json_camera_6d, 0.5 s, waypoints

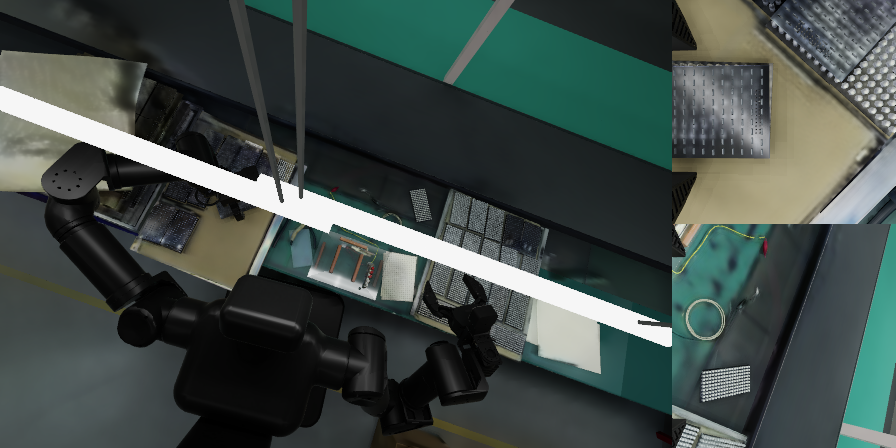R 311 149 918, -18 -67 72, 98 -15 10, 108. L -353 -71 1126, -10 20 97, 37 92 -15, 89. Camera 1177, 11 -20 -97
{"right": {"position": [0.311, 0.149, 0.918], "rotation": [-0.039, -0.725, -0.688, 0.983, -0.151, 0.104], "gripper": 0.108}, "left": {"position": [-0.353, -0.071, 1.126], "rotation": [0.925, -0.341, 0.169, 0.365, 0.919, -0.148], "gripper": 0.089}}

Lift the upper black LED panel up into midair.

{"right": {"position": [0.311, 0.149, 0.918], "rotation": [-0.039, -0.725, -0.688, 0.983, -0.151, 0.104], "gripper": 0.108}, "left": {"position": [-0.353, -0.072, 1.122], "rotation": [0.925, -0.340, 0.169, 0.365, 0.919, -0.149], "gripper": 0.052}}
